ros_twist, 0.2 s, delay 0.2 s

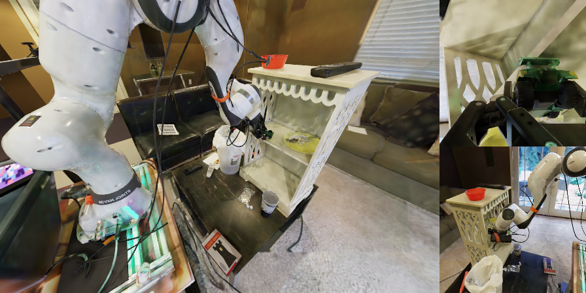R 686 28 424, 55 -29 -79, 74 60 30, 60. Camera 138 -421 829, 40 70 -59, 86 -51 -2

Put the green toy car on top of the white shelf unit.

twist: {linear: {x: -0.012, y: 0.008, z: 0.037}, angular: {x: 0.00, y: 0.00, z: 0.00}}
gripper: {position: 0.020}
